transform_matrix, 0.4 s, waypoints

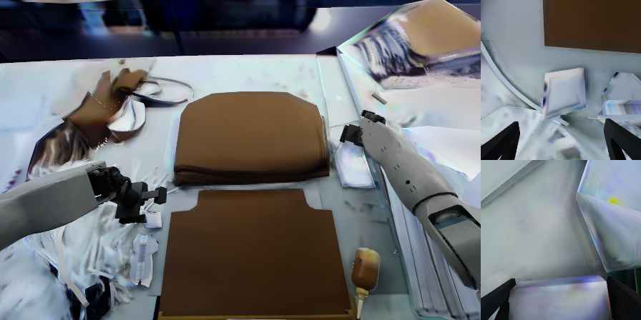R 746 -395 19, 41 -16 -90, -37 -93 -1, 76. L 411 370 103, 2 -10 -99, -99 -11 -1, 70. Base. Head 0 58. Camera 154 61 812, 53 1 -85, 1 -100 -1
right matrix: 0.833 -0.372 0.410 0.746 -0.337 -0.928 -0.159 -0.395 0.440 -0.006 -0.898 0.019; gripper: 0.076
left matrix: 0.106 -0.994 0.017 0.411 -0.989 -0.107 -0.104 0.370 0.105 -0.005 -0.994 0.103; gripper: 0.070
base: 0.000 0.000 0.000
head: 0.000 1.007

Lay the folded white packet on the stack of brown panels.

right matrix: 0.869 -0.231 0.437 0.749 -0.213 -0.973 -0.089 -0.373 0.446 -0.016 -0.895 0.085; gripper: 0.070
left matrix: 0.105 -0.994 0.018 0.411 -0.989 -0.107 -0.104 0.370 0.105 -0.007 -0.994 0.103; gripper: 0.072
